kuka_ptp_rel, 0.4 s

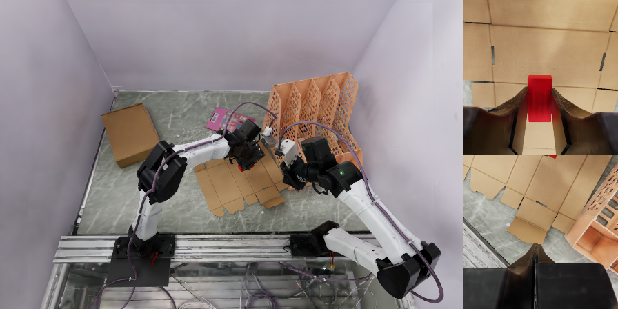R joints 27 53 51 -51 -14 -18, 186 -173 172, 41 48 -77, 77 -64 0, 0. L joints -48 116 88 -30 8 14, 305 -64 70, 24 -49 -84, -90 -43 0, 28. Camera -186 43 943, 52 -4 -85, -1 -100 4

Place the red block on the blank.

L: PTP_REL {A1 -0.51, A2 3.30, A3 2.30, A4 1.12, A5 -0.28, A6 -0.53}
L: GRIP(0.0)
